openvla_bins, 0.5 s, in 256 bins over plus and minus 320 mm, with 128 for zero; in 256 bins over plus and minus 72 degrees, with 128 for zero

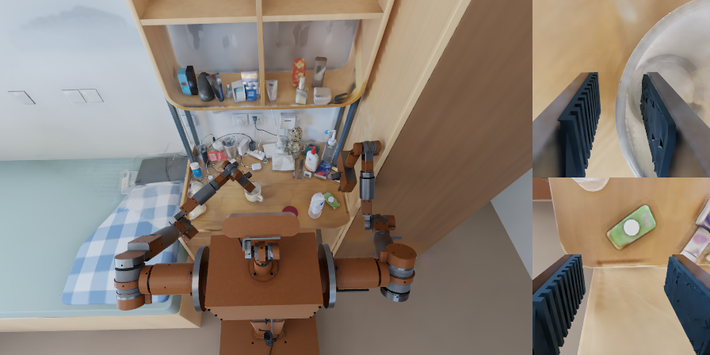R 346 30 1294, 1 48 88, -2 -88 48, 47. L -99 39 1497, 27 32 91, 67 62 -42, 23. Camera 1339, -2 -55 -83

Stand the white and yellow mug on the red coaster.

128 146 105 144 128 127 139 128 126 125 128 128 127 0
